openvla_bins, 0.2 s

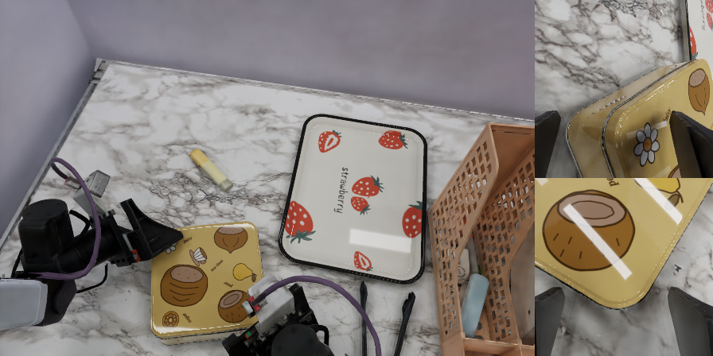R -15 238 698, -54 -32 78, 78 -53 33, 84. L -189 103 765, 64 -35 69, 66 -21 -72, 85. Camera 752, 0 -54 -84

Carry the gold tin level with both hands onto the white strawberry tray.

128 128 128 128 128 128 253 130 126 130 127 127 125 252
